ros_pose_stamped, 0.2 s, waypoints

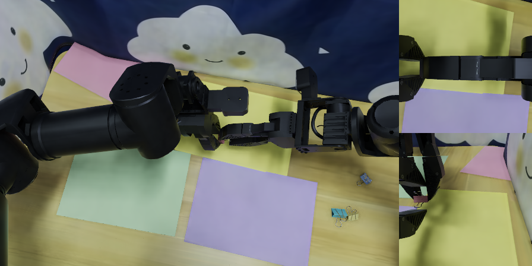R 392 4 76, -6 77 -64, 4 -63 -77, 38. L 389 38 64, 2 -29 -96, -100 -8 0, 22. Camera 174 33 793, 29 6 -96, 19 -98 0
right_pose: {position: {x: 0.3918, y: 0.0041, z: 0.0756}, orientation: {x: -0.904, y: -0.032, z: 0.019, w: 0.426}}
right_gripper: {position: 0.0383}
left_pose: {position: {x: 0.3886, y: 0.0378, z: 0.0639}, orientation: {x: 0.726, y: -0.672, z: 0.110, w: 0.100}}
left_gripper: {position: 0.0221}

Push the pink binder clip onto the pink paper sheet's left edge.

right_pose: {position: {x: 0.3918, y: 0.0050, z: 0.0736}, orientation: {x: -0.905, y: -0.033, z: 0.020, w: 0.423}}
right_gripper: {position: 0.0251}
left_pose: {position: {x: 0.3887, y: 0.0376, z: 0.0639}, orientation: {x: 0.725, y: -0.672, z: 0.110, w: 0.100}}
left_gripper: {position: 0.0191}
